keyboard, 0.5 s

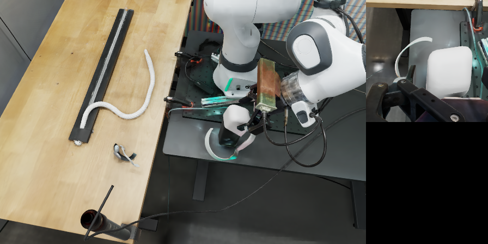R 167 703 380, -59 81 7, 15 2 99, 88. Camera 887, 0 89 45, 100 0 0

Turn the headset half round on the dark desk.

> d18 r41 s3 x1
